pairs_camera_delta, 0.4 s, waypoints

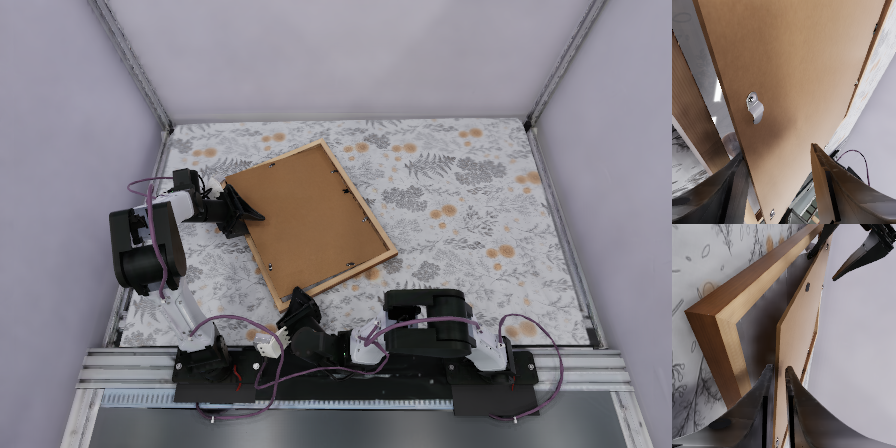R -97 168 951, -60 -50 62, -12 -72 -68, 9. L -213 -5 1049, 67 0 75, 57 -65 -51, 45. Camera 959, -2 -49 -87

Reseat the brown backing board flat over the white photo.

R: position x=-1 y=+3 z=+0 rotation rx=-0.1 ry=+0.0 rz=+0.1 grip=-1 | L: position x=+5 y=+6 z=-3 rotation rx=-1.9 ry=-0.8 rz=+1.2 grip=+1
